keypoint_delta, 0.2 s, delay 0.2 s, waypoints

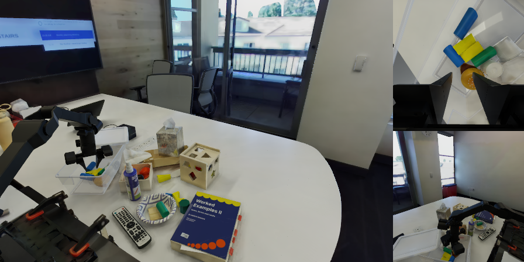R -492 557 785, -14 99 3, 83 10 55, 40. Camera 640, -1 43 90, 100 1 0

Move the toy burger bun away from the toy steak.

R503510501551509476526494515
